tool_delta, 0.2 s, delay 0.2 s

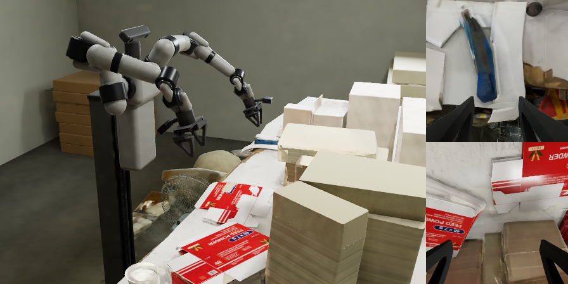R -54 567 1496, 30 95 -2, 37 -10 92, 85. L 222 726 2259, 41 90 -14, -33 1 -94, 44. Camera 841, 0 34 94, 100 0 0

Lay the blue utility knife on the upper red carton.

R500500500500500500502 L499501501500500500503
